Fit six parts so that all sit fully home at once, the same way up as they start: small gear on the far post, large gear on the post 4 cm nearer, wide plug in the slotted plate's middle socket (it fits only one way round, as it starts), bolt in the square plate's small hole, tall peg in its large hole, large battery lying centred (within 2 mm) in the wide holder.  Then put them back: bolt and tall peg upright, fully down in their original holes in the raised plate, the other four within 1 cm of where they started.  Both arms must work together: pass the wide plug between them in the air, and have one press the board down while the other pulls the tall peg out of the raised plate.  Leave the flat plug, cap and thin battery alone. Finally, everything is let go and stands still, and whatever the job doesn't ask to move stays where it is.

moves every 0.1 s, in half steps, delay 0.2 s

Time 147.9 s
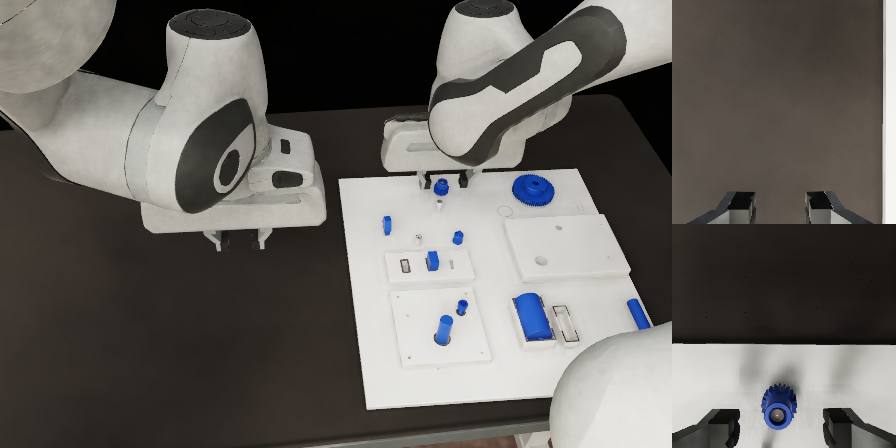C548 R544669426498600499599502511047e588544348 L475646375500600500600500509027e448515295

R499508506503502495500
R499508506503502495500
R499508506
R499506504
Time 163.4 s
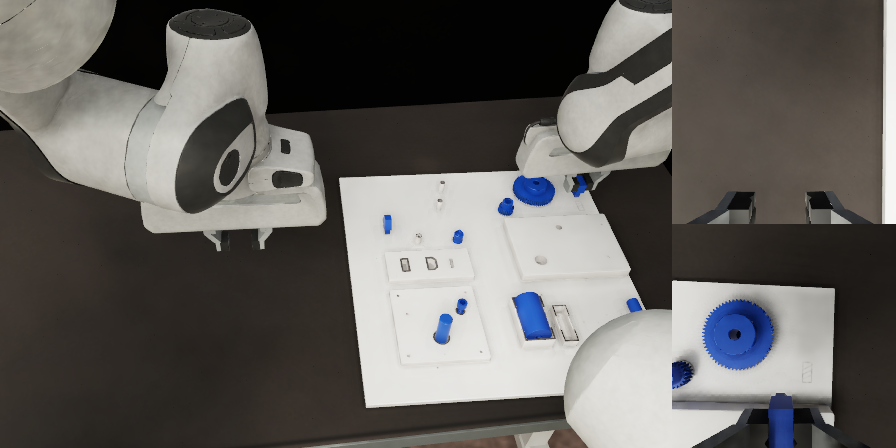C548 R591660418503600502599497514012e598531331 L475646375500600500600500509027e448515295

R508528510497498505490
R501534504497498505490
R499532504
R500526508
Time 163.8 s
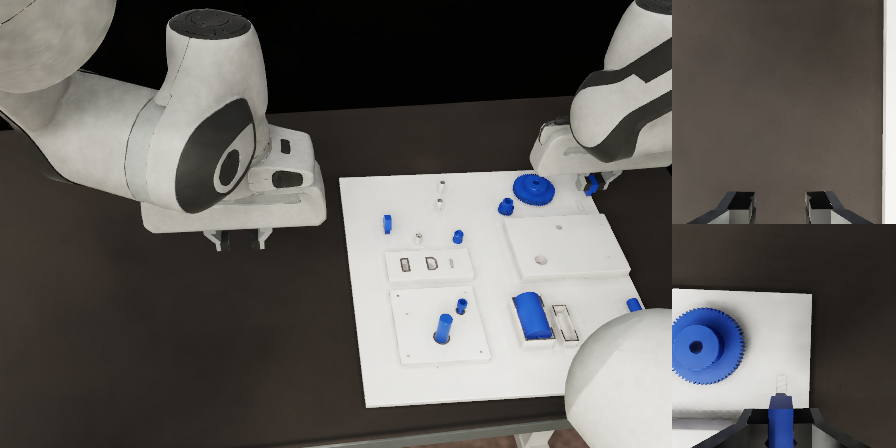C548 R596663420501600501599498513012e601535333 L475646375500600500600500509027e448515295

R502516511
R502512511e493508515
R502510509e491508512
R502510509
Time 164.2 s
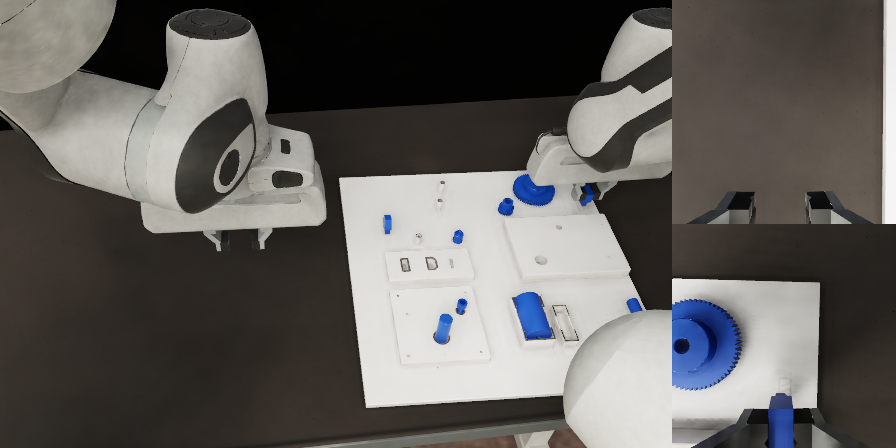C548 R595667420500600500599500513012e602537335 L475646375500600500600500509027e448515295

R500508508
R500506508
R502506509
R503504507
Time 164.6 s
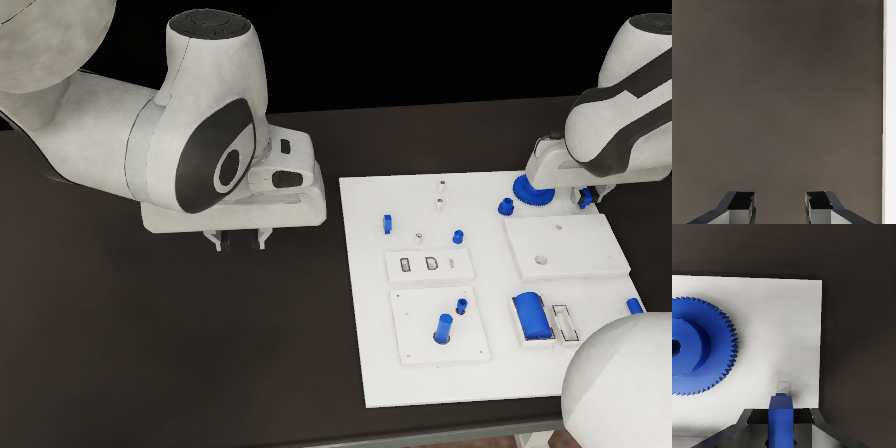C548 R595669420501600500599499513012e602538336 L475646375500600500600500509027e448515295

R503504507
R502502509
R502502509
R502502509
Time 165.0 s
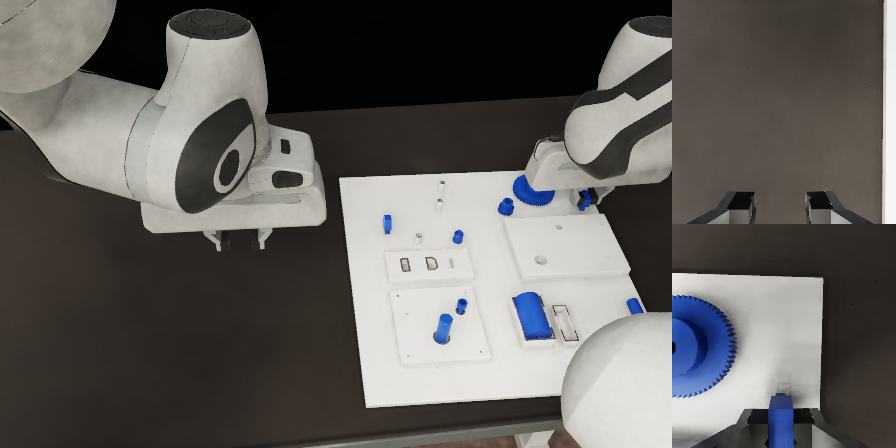C548 R595670420500600500599500513012e602539337 L475646375500600500600500509027e448515295

R502502509
R502502509
R502500509
R501500506
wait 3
